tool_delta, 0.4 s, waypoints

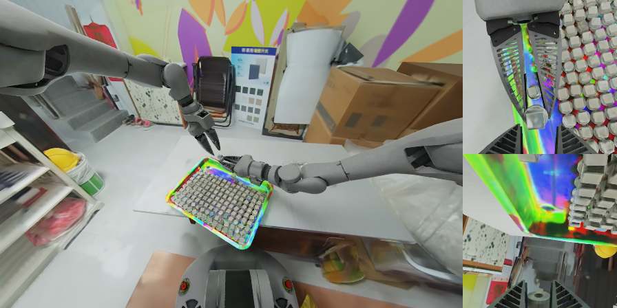R -41 497 514, -73 32 60, -57 20 -80, 22. L -77 434 520, 36 93 -3, -67 24 -70, 32. Base. Camera 646, 0 66 75, 100 0 0

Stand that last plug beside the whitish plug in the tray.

R499501503501499501492 L501501501500500500501 B500500500
